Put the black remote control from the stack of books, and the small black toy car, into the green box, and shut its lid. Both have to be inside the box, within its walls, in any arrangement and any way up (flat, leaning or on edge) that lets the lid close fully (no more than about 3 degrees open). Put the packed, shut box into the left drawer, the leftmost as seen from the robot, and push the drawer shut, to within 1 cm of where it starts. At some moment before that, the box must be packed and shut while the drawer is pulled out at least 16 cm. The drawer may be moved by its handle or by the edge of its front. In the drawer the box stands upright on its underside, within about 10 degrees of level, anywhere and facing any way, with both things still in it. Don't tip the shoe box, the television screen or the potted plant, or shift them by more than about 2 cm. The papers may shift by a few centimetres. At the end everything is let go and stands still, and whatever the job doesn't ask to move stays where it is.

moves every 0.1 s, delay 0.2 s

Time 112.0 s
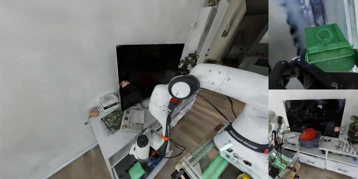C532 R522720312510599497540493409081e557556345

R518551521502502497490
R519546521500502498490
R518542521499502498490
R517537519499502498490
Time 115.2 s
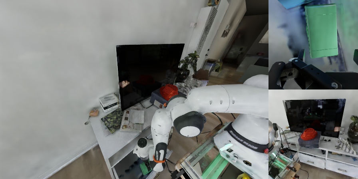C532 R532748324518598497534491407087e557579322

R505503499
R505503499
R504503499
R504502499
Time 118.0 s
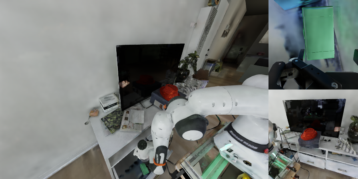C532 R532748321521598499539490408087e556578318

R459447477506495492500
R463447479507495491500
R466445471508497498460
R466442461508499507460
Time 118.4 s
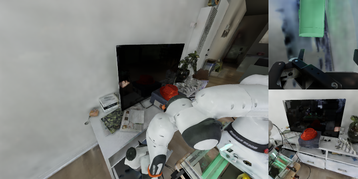C532 R520735310529596505547491412087e551568306

R478449455507502508460
R490457455504504508460
R497464458502506506460
R498473475501506505460
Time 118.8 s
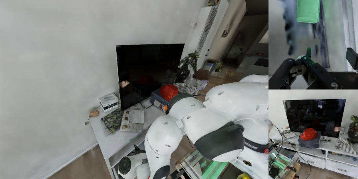C532 R511723296525596511550496414062e550559296

R499479474499508502460
R499484468497509500461
R499487459495511498470
R497488466496509498479
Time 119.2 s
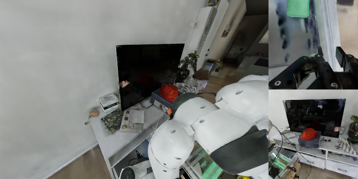C532 R513720286522597510548498412026e550554289

R496495465496510498488
R495502464496510497500
R493506465496510497500
R490520474497508498500
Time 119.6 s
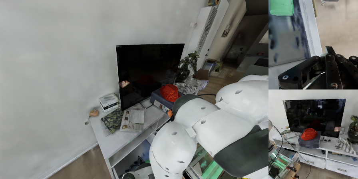C532 R515720275524597504542493410000e550555288

R487533486499506499500
R485529495500505499500
R481524502500504500500e507536512
R477517507500504500500
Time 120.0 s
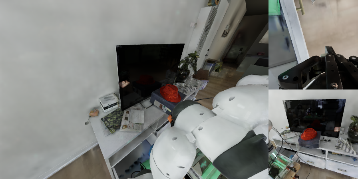C532 R517725269527596500538489408000e552560288

R473507511500504500500
R471501514500503500500
R471497515
R473495515
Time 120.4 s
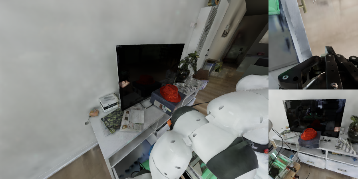C532 R516732271527596500536489407000e554569290

R472495517501501502500
R469495523502501504500
R465495530505500506500
R461495536507500508500
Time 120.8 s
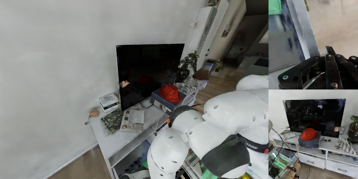C532 R513732273528596499534489407000e554570292

R458495542509500510500
R456495546511501512500
R456495548512501513500
R457495548513502513500
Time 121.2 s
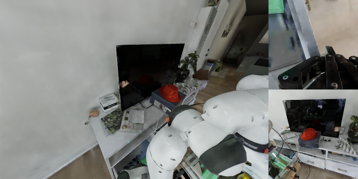C532 R508732280523597502535494407000e554571293

R459495546514501514500
R460495545516500515500
R460495544517498517500
R461495543518497517500
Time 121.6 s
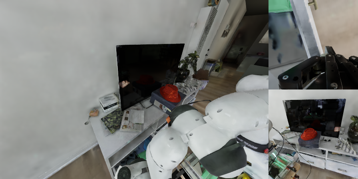C532 R501732292513598512535507407000e554571292

R462494542518497518500
R464494540516497517500
R469495531513498514500e505512502
R472495526509500510500
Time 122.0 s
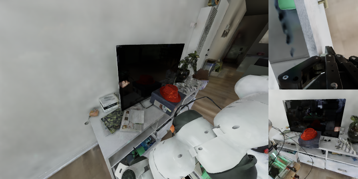C532 R494732303499596528536527411000e557574287

R474496523505501507500
R477496519503502505500
R478496519502503505500
R478496519502503504500
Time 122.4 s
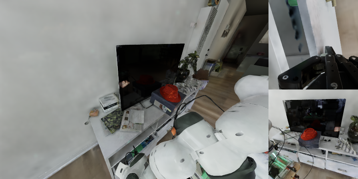C532 R490732309490593537537538415000e557576287

R479497518503503504500
R481496516502504503500
R481496516502504504500
R480494518503504504500
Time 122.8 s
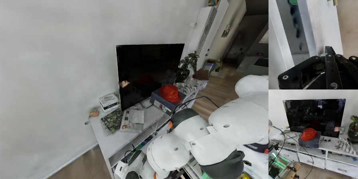C532 R488732312488592537538539416000e556577292

R480494519504504504500
R480494520504504504500
R480494519503504504500
R481493518502504504500
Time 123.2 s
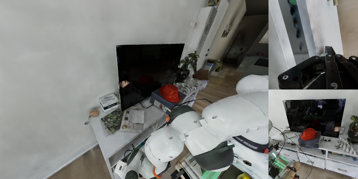C532 R487733313488592538538540416000e556578298

R482493517503504504500
R483492516503504504500
R484492515503504504500
R484492515503504504500
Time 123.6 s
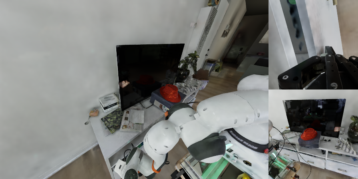C532 R486733314487592537537539416000e555578302

R485493514503503503500
R487494512502502503500
R488495511502501502500
R488495511503500502500
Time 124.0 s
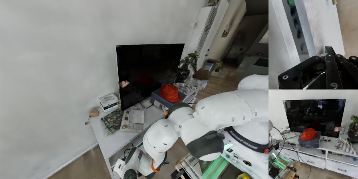C532 R485733315488591538534540415000e555578304

R488495511503499502500
R488495511502499502500
R488495511502499502500e501501498
R488495511502499502500e501501498
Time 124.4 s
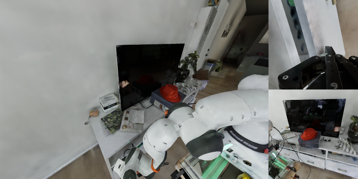C532 R485732315488591539533541415000e556578304

R488495511502499502500
R488495511502498502500
R488495511502498502500
R495487500499498500500
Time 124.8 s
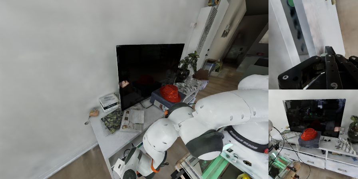C532 R485732315488591539532540414000e555578304

R501480488497499498500
R507472477494499496500
R514464466491499493500
R521454460489500492500
R528446458488500490500
R530438465488500490540
R530431471488500491540
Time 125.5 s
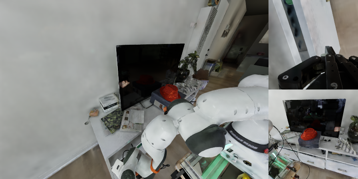C532 R485726309490593535532536412000e552570304

R529431478489501492540
R529434482490501492540
R528450484492500493540
R527466485494499494540
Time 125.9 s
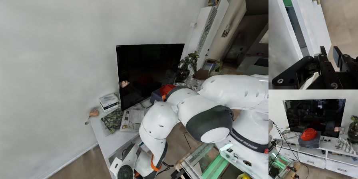C532 R486711303495596528531528409024e548554306

R525480486495498495540
R523487486496498496540
R519490487496498496534
R516490487496498497525
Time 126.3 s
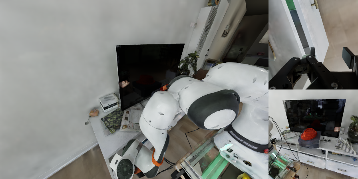C532 R489703303498597526531525408058e547544308

R514490489497498497517
R514494493498498497508
R514499497
R512502499
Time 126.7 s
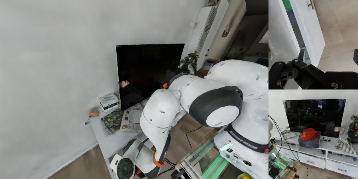C532 R490701300499597523532522408087e547541308

R507504500
R502504501
R498502501
R497502501
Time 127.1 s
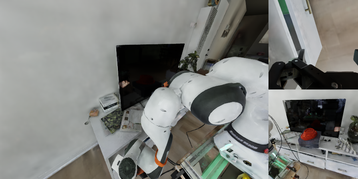C532 R494700299501598522533520408087e547539308

R496502501
R496502501
R496502501
R496502501
R497502500
R498502500
R499502499
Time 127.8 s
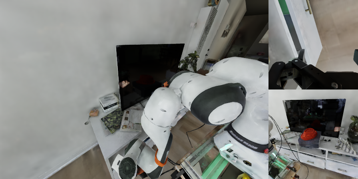C532 R493700299501598522533521408087e547539308

R499503499
R499503499
R500503500
R500503500
R500502500
hold
